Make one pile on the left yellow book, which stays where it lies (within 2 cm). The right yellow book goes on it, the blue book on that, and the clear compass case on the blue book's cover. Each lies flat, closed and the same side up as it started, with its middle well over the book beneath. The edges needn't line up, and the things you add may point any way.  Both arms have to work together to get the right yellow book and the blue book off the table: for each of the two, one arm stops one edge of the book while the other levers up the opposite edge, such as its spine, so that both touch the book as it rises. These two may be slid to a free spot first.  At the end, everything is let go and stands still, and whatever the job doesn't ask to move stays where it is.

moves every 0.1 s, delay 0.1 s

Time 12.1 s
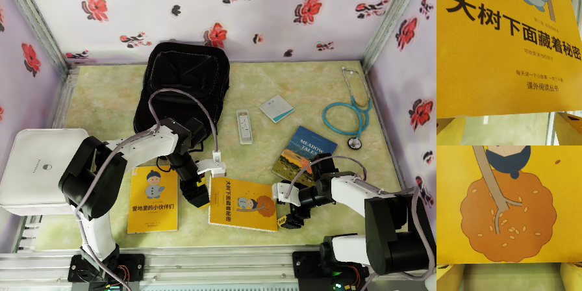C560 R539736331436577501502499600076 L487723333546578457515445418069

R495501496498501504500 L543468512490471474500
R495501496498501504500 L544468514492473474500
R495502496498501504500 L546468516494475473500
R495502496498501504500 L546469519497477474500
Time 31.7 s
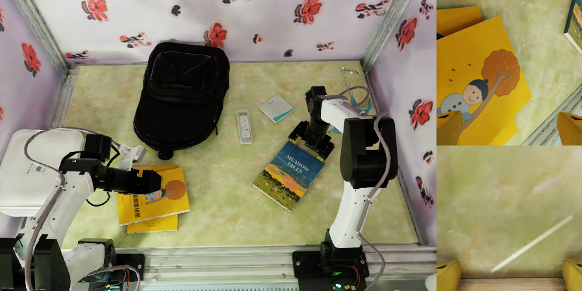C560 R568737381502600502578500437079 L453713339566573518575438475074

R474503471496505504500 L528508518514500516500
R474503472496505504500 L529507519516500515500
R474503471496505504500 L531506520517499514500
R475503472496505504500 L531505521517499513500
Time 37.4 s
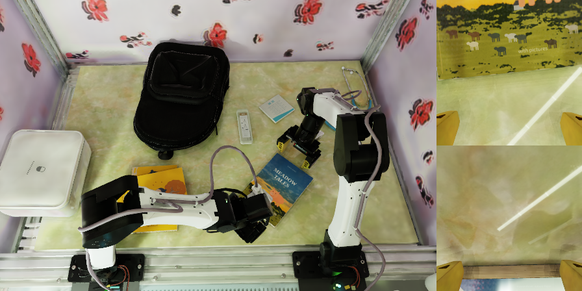C560 R555735372481596479574500432075 L516732323529590532567504426078

R501509499 L510523502501500496500
R500509499 L506522502
R500509498 L504519501
R500508497 L503517502
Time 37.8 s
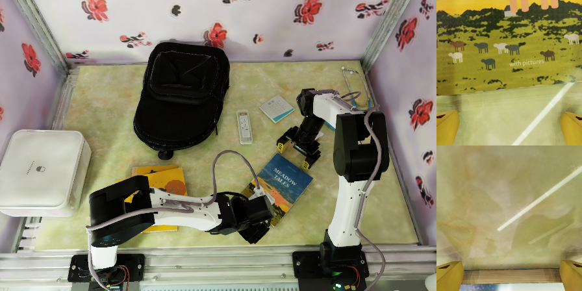C560 R555736372481596479574500432075 L520737323534588533567502426078

R499507497 L500518502499500502500
R499506497 L498518502499500503500
R498505497 L497518500498500504500
R497505496 L497518501498500505500
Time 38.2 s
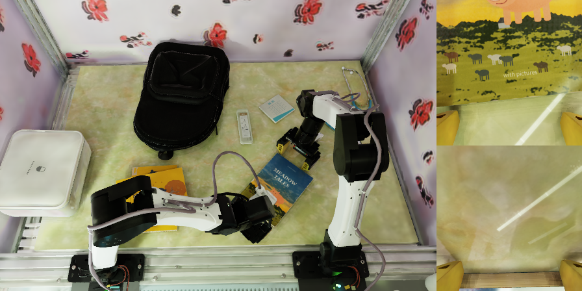C560 R555737372481596479574500432075 L522737324537587533567500425078

R496505495 L498517502498500505500
R496505494 L499517503498500505500
R496505492 L498517504498500505500
R494505489499499500500 L499516505499500505500
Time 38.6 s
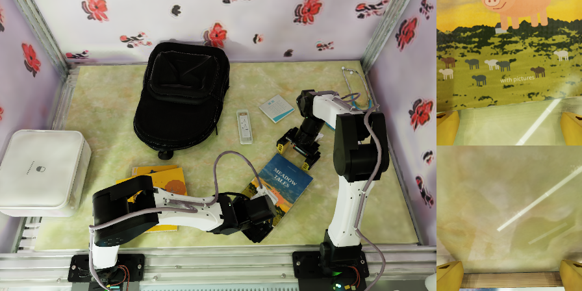C560 R555737372481596479574500432075 L523737324537587533566500425078

R493505487497499501500 L500514506499500504500
R492505484496499501500 L501513507500500503500
R491505483495499501500 L500512507
R490504482495499502500 L502511508501499502500
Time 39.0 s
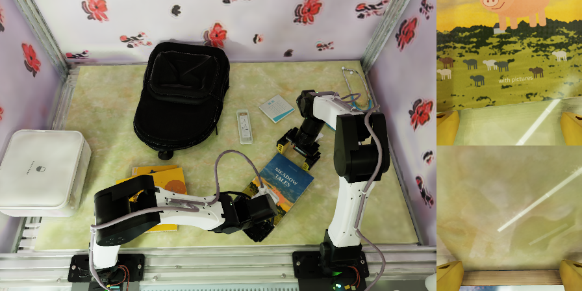C560 R555737371481596480574500433075 L523737325538587533566500425078

R490504480494499502500 L504509509
R490504480494499502500 L504509509
R490504480494499502500 L504509509
R490504480494499502500 L504509509
R490504481494499502500 L504509509
R490504480494499502500 L504509509
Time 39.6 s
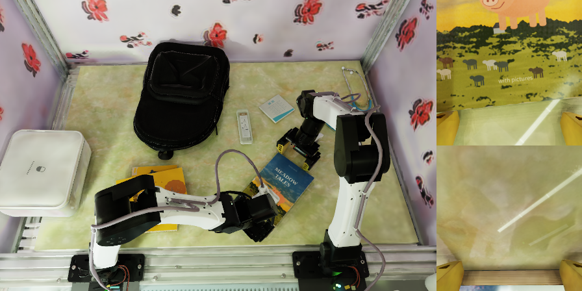C560 R555737371481596480574501433075 L523737325537587533566500425079

R490504480494499502500 L504509509
R490504480494499502500 L504509509
R490504480493499502500 L504509509
R490504480493499502500 L504509509
R486503471489499503500 L512497514503499497500
R482502462485499505500 L520485519505499493500
R479500454481499507500 L527475523507499489500
R478499452480499507500 L528462527508498489500
R477499450479499508500 L530450530509498489500
R477498451479499508500 L529451530511497495500
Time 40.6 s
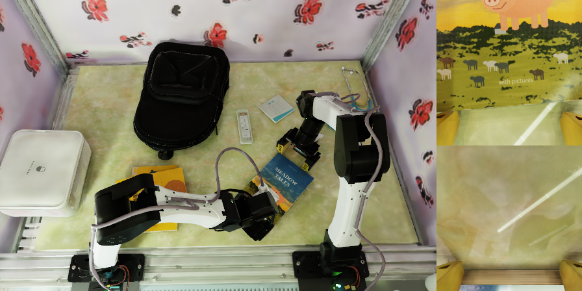C560 R555737371481596480574500433075 L523736325535588532566501425079

R477498450479499508500 L526456531513496501500
R477498450479499508500 L526458531516496503500
R477498451479499508500 L527463532518497503500
R477498451480498508500 L529465532521496501500
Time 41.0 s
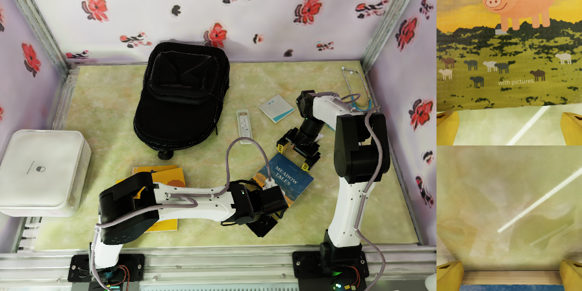C560 R555737371481596480574500432075 L523730326523592531566509425079

R477498451480498508500 L530465532523496499500
R478499452480498507500 L534464532527495494500
R479499454481498507500 L537464531530494489500
R479499455482498507500 L537459529532494483500
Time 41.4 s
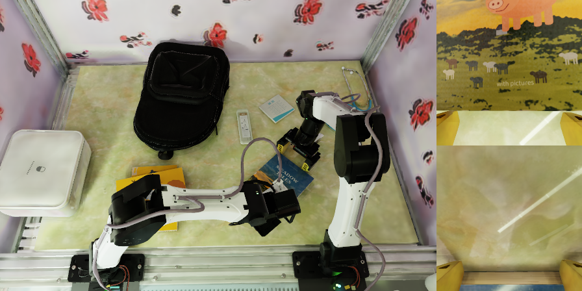C560 R555737371481596480573500432075 L523726327513590541563524427079

R480500456482498507500 L537456527531494479500
R480500457482498507500 L535459525526494477500
R480500457483498507500 L534462523525495475500
R480500457483498507500 L534462521525496473500
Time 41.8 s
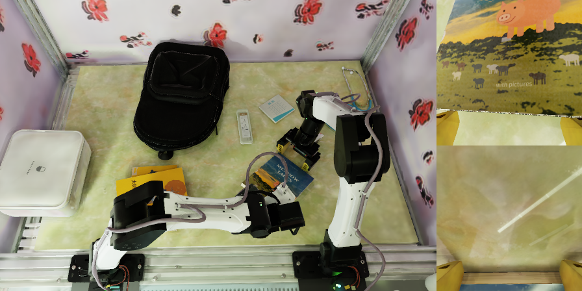C560 R555737371481596480573500432075 L524723329512581557563538432079

R480500458483498506500 L534459520527496470500
R481500459483498506500 L533457518527497469500
R481500459484498506500 L531460517523497471500
R481500460484498506500 L528463515518498474500
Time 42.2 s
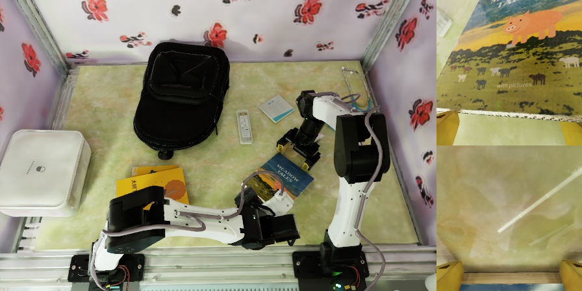C560 R555737371481596480573500432075 L525723330519569570565544439079

R481500460484498506500 L526467512513498477500
R481500460484498506500 L523471510510499480500
R481500460484498506500 L521475509508499482500
R481500460484498506500 L519479507507500483500
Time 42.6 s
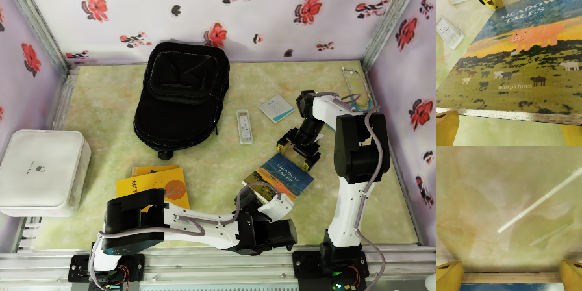C560 R555737371481596480573500432075 L526722331523560577568546443079

R481500460484498506500 L518480506506500484500
R481500460484498506500 L518480506504500485500
R481500460484498506500 L518479506503500486500
R481501460484498506500 L518479506503500486500
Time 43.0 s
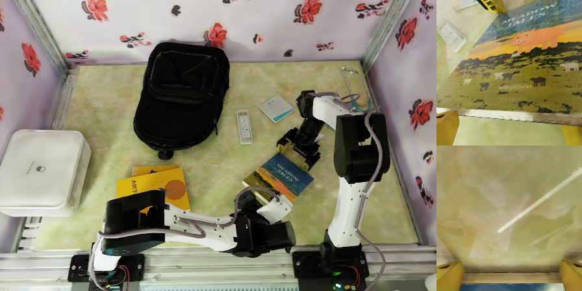C560 R555737371481596480573500432075 L526722331524557579569547445079

R481500460484498506500 L518479506502500486500
R481500460484498506500 L518480506502500486500
R481500460484498506500 L518480505502500486500
R481501460484498506500 L518480505502500486500
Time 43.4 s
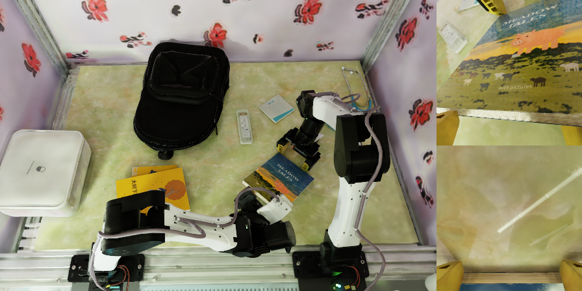C560 R555737371481596480573500432075 L526721331525556579569547445079

R481500460484498506500 L518480505502500486500
R481500460484498506500 L518481505501500486500
R481500460484498506500 L517481505501500487500
R481501460484498506500 L517481505501500487500
R487502472488498504500 L512483505506495486500
R494503483492498503500 L506485506510490485500
R495503487494498502500 L504485503512491489500
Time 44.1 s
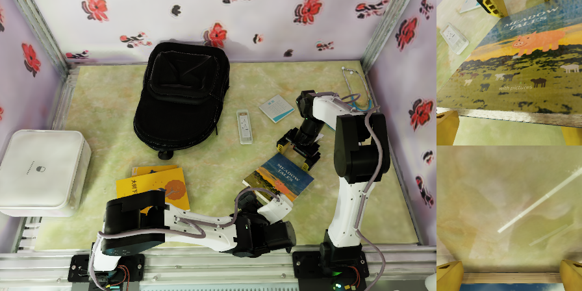C560 R555737371481596480573500432075 L527720332525554580571546447079

R497504492496498501500 L499487501512492495500
R498504493497498501500 L498483502513497502509
R498504494497498500500 L499476505514501505509
R499504495 L502476508514505510505
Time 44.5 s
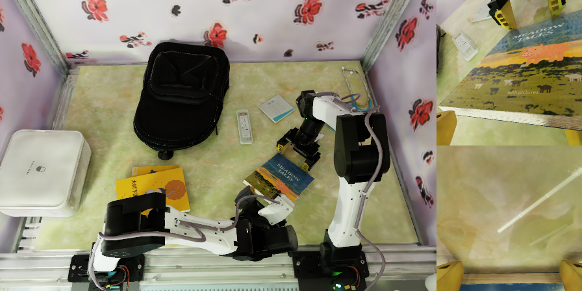C560 R555737371481596480573500432075 L527718331524548584574547452083

R499504495498498500500 L506476508514508513500
R499504495 L510475507514512512500
R499504496 L514474505513516511500
R499504496 L514474505513518510493
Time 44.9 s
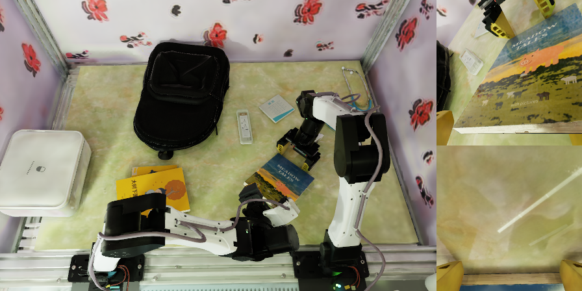C560 R555737371481596480573500432075 L529716332527544586556565449087

R499504496 L515471505513518509493
R499504496 L515469506513518508490
R499504496 L515470506513518508494
R499504497 L514472505512519508491
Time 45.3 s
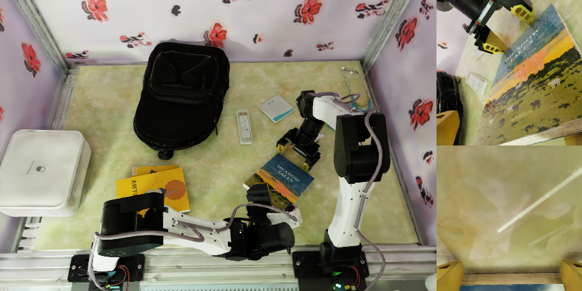C560 R555737371481596480574500433075 L532715332537542583532578447077

R499504497 L514474505512519508493
R499504497 L514474504512519508490
R499504497 L514474503512519507493
R499504497 L514475503512519507490
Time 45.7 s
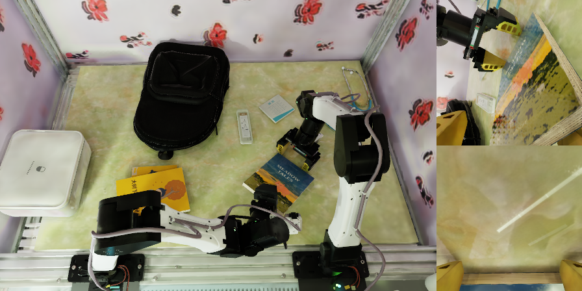C560 R555737371481596480574500433075 L534715332545542579510586449066

R499504497 L514475503512519507493
R499504497 L513475502512519507490
R499504497 L513474501511519507494
R499504497 L511475502511518506491
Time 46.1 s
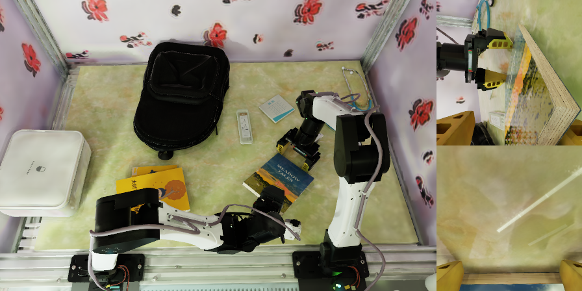C560 R555737371481596480574500433075 L537715332554544572482589459053

R499504497 L510476502510517505493
R499504497 L506482502507510500478
R499504497 L503487502504503496482
R499504497 L502489503502499493491
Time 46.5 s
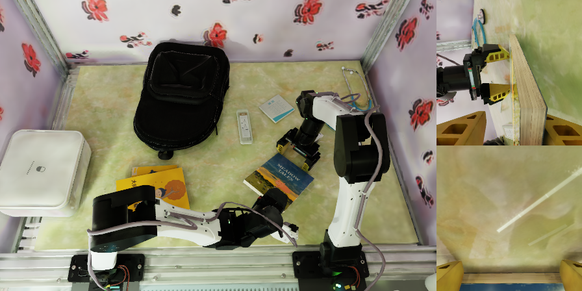C560 R555737371481596480574500433075 L538715331559546566465588469032

R499504497 L502490503501497491500
R499504497 L502491502501497491473
R499504497 L501494501501497492473
R499504497 L501494502501497492490
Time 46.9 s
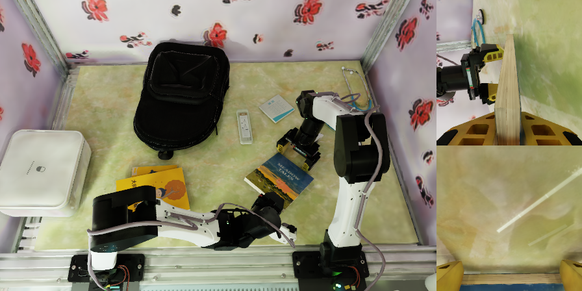C560 R555737371482596480574500433075 L537716331560546566467589468012

R499504496 L501491503502498494489
R499504496 L502488504502498495489
R499504496 L502488504502498495490
R499504496 L502488503502498495490
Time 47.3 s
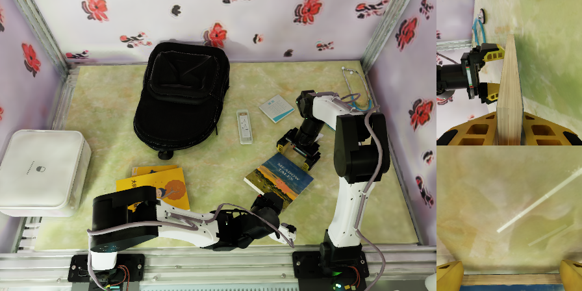C560 R555737371482596480574500433075 L537716331560545566468589468012

R499504496 L502489503502498495490
R499504496 L502489503502498495490
R499504496 L502489504502498495490
R499504496 L502488503502498495490
R499504496 L502489503502498495490
R499504497 L502489503502499496490
R499504496 L502489503502498496490
R499504496 L502489503502499496490
R499504496 L502489503502499496490
R499504496 L502490503501498496490
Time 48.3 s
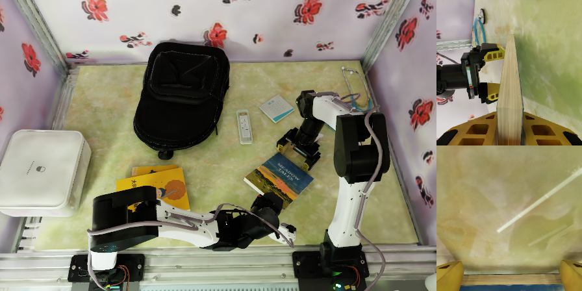C560 R555737371482596480574500433075 L537716331560545566468589468012

R499504496 L503489502501499496490
R499504496 L503490502501499496490
R499504496 L503490502501499497490
R499504496 L503490501501499497490
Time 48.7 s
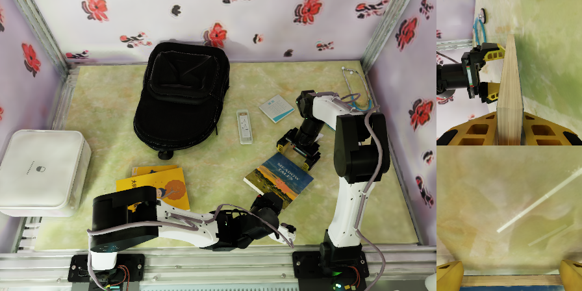C560 R555737371482596480574500433075 L537716331560545566469590468012

R499504496 L503491501501499497490
R499504496 L503491501501500497490
R499504496 L503492501500500497490
R499504496 L503492501
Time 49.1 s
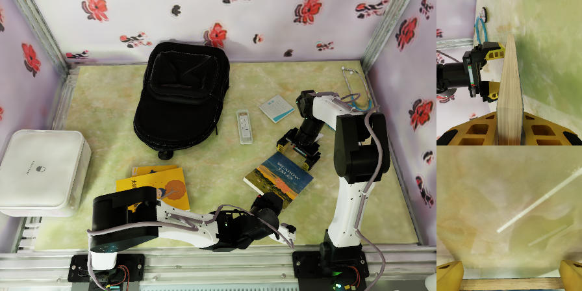C560 R555737371482596480574500433075 L537716331560544567469590469012

R499504496 L503493501
R499504496 L503493500
R499504496 L503493500
R499504496 L503493500
R499504496 L503493500
R503493503499500500500 L499491498500500501490
R507482510500500500500 L495488495499501504490
R511466513 L493474493499501505490
R513452513 L491469491498501507490
R505460510502496499500 L476491484497497512490
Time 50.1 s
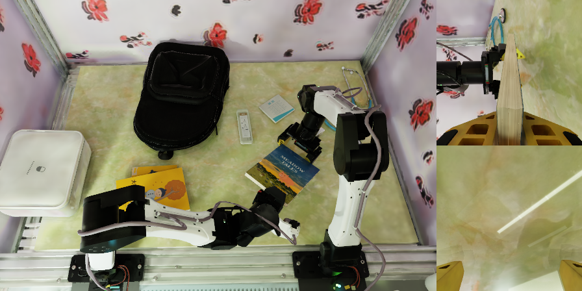C560 R556734374482596480575501433075 L538707332562539568476592470012

R494474507503491498500 L461520476496493517490
R488487503503489498500 L455546471494491521490
R489491503503491498500 L461558478494493523490
R487491509505491497500 L453560484495491524490
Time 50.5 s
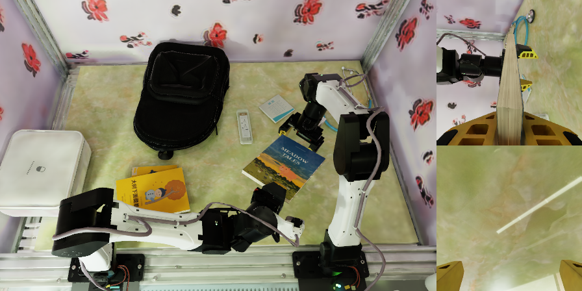C560 R555726378482597482579503438075 L534689326562531572487595470012

R486491514507490496500 L444556486495488523490
R489492513506491497500 L450551488496490521490
R486491514507490497500 L448545486496490520490
R485491516508490497506 L443545488497488520490
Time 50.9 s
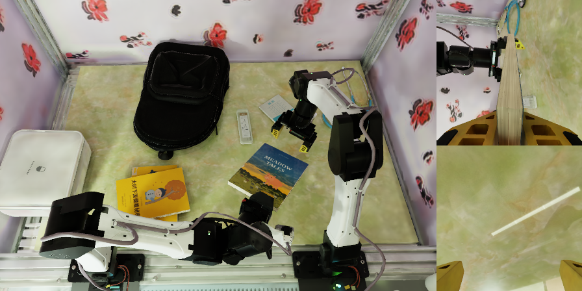C560 R550725381486598484584504446075 L526691323554534577489593466012

R481490520510488496506 L433547488497486522490
R485490516508491497500 L442547492498490523490
R485490518509491497500 L440546495499489523490
R485490520510491497500 L434545497500487524490
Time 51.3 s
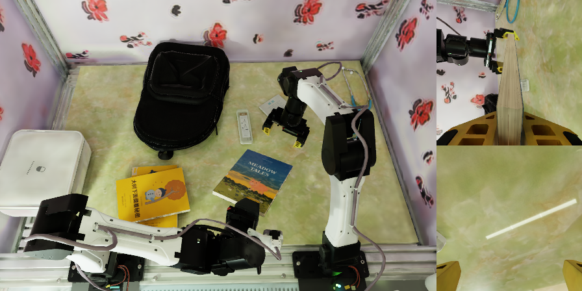C560 R545724384489599488589505455080 L517691319548536580495592461012

R489491518509492497500 L442545497500490525490
R484491519509491497500 L436542498501489525490
R482491522510490497500 L431539500501488525490
R486491520509492498500 L437537501502490525490
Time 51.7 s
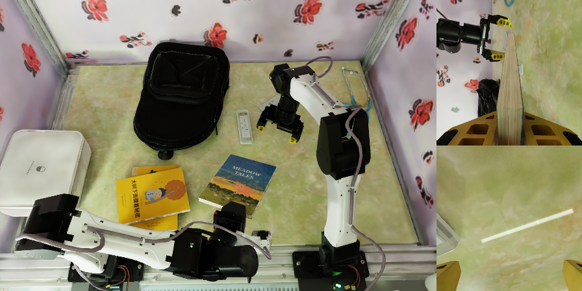C560 R541723386491599491592505462080 L510692317542539582499591458012

R484491519509491498500 L433535504503489525490
R482490521510490497500 L427534507504487526490
R486490520510492498500 L434533506505489527490
R483491519510491497500 L430530507505489527490
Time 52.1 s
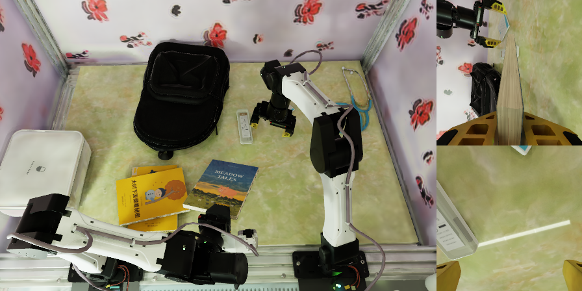C560 R535723391494600496596505472080 L499694316533542584505589454012

R482491521510490497500 L425527510505488527490
R485491521510492498500 L432524510506490527490
R483492520510491498500 L428521512507489528490
R482491521511490497500 L425520513507488528490
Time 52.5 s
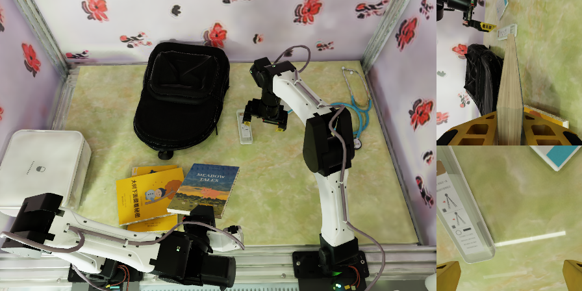C560 R530723394496600500598504481080 L490696317526545586511587451012

R478491526513488497500 L417520517507486529490
R482492522511490498500 L428517515507489530490
R482493522511490498500 L427515518507488530490
R482493525513489498500 L425514520506487530490
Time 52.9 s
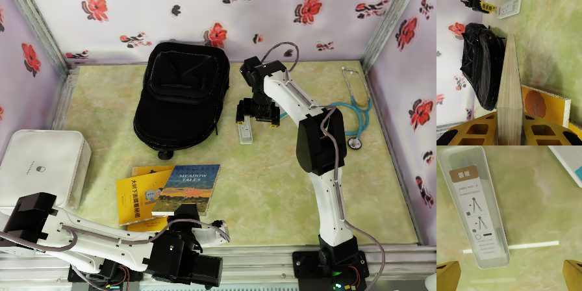C560 R525723397498600505600502492080 L479698319517546587517586451012

R485491523512492499500 L431514518506490531490
R488491519511494500500 L441511513506493531490
R487491520511494500500 L443511513505493531490
R486492523512493500500 L439513516504491532490
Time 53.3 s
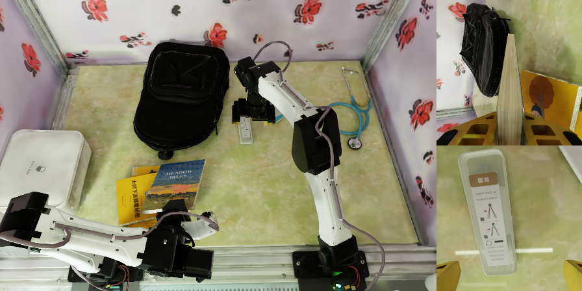C560 R522724399499600507600501499080 L472699322511546588522585453012

R484493524513492500500 L435513518504491532490
R486492521512494501500 L443517512503494532490
R489491519510496501500 L451521507503497533490
R492490517509498501500 L458523504503499533490
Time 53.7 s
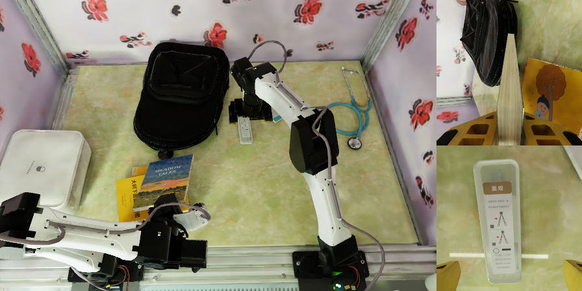C560 R520724401500599511600499506080 L466700326504546589526585455012

R494490516509499501500 L461523503503499532490
R494490515508499501500 L462521503503499531490
R494490515508500502500 L463521503503499531490
R494490513507500502500 L462521503503499531490
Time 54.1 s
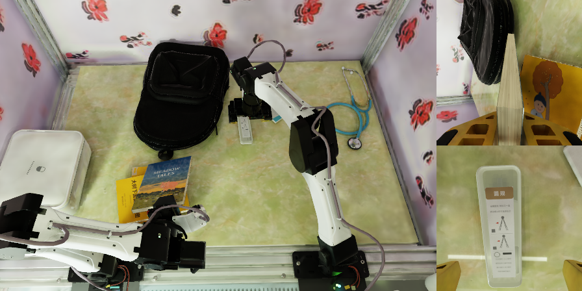C560 R520725402500599512600499507080 L465703326503546589525585455012

R495492510506500501500 L462522503503499532490
R497494506504500501500 L462519503503499532490
R498495503 L462516503503499532490
R500496501 L461514503503499531490
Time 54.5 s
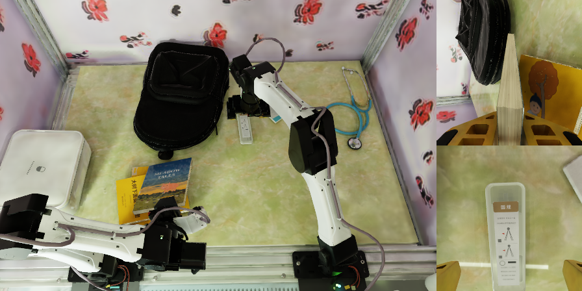C560 R518723405499598518600500507080 L465706326503546589525586455012

R500496500 L461514503502499531490
R501497499 L461514503502499531490
R501497499 L463511502502499529490
R501497499 L468505501501499525490
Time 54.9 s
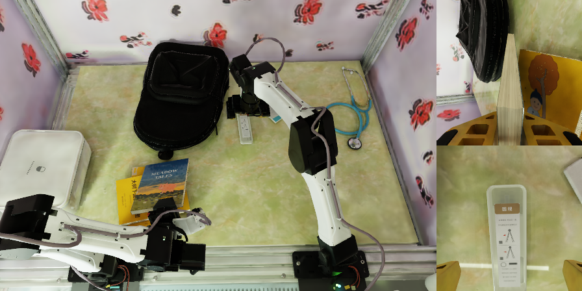C560 R518723405499598519600500507080 L463708326500545589519588456012

R501497499 L471500501501499522490
R501497499 L474497501500499519490
R501497499 L476496501500500518490
R501497499 L479496500500500516490
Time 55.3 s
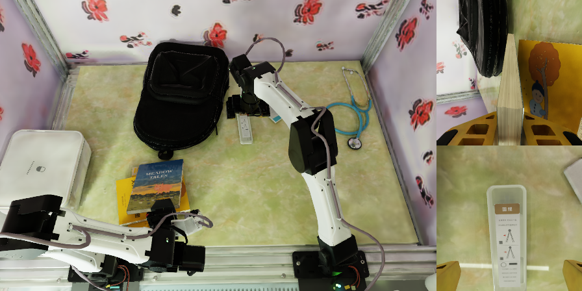C560 R518723405499598519600500507080 L460710327496544590513589457012

R501497499 L482497500500500514490
R501497499 L484497500500500512490
R501497499 L487497500500500510490
R501498499 L490498500500500508490
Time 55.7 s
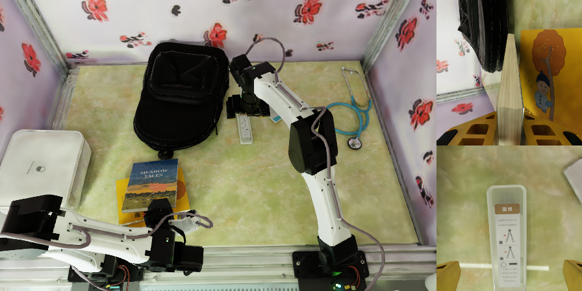C560 R518723405499598519600500507080 L457709327492543590507590457012

R501498499 L493498500500500506490
R500498499 L496499500500500504490
L498500500
hold
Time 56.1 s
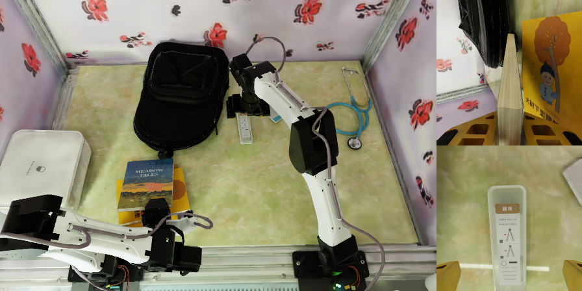C560 R518722405499598519600500507080 L455709327490543590502590457012

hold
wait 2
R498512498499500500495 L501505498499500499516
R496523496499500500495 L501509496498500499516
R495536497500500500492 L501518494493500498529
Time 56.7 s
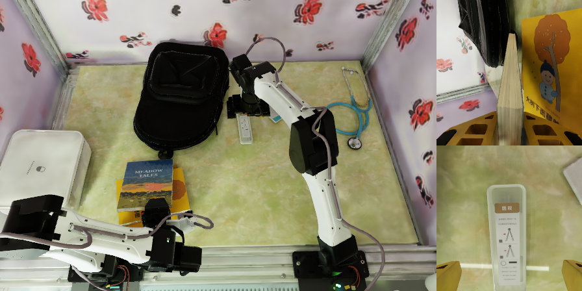C560 R518724404499598518600500507077 L455709327489543590501590457020

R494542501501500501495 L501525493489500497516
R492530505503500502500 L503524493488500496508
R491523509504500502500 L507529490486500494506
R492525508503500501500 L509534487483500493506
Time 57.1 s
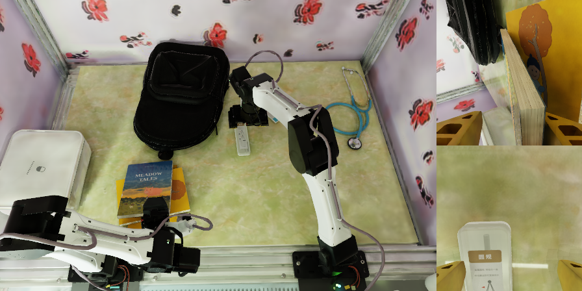C560 R519733403500599517600499508071 L453714326488548587498588452043

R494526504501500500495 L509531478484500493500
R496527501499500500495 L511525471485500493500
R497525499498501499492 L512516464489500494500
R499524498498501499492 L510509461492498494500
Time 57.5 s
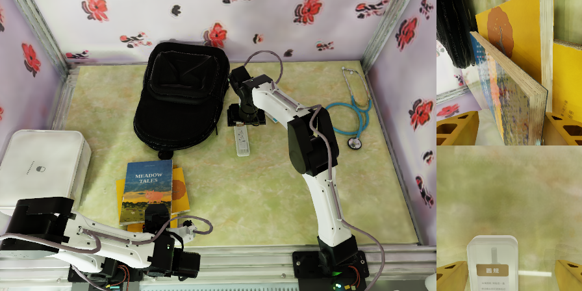C560 R517733405497598521600501508066 L454721321489557582499582443048

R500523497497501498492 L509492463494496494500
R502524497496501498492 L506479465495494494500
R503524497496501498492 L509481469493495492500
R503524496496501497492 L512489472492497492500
